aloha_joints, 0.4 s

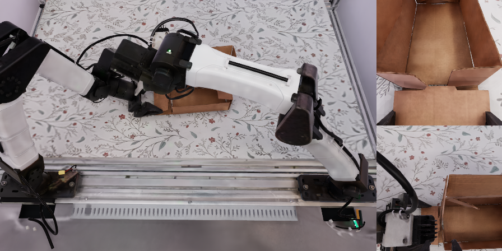R joints 72 138 139 -73 37 60, 257 65 177, 66 4 -75, 8 -100 2, 21. L joints -32 112 42 21 41 36, 273 96 19, 7 -82 -57, -100 -9 0, 80. Camera -179 13 750, 45 -1 -90, 1 -100 2
[-0.559, 1.960, 0.741, 0.360, 0.713, 0.625, 0.85, 1.256, 2.415, 2.435, -1.283, 0.650, 1.054, 0.22]

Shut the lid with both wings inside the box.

[-0.559, 1.960, 0.741, 0.360, 0.713, 0.625, 0.74, 1.281, 2.362, 2.419, -1.329, 0.654, 1.077, 0.23]
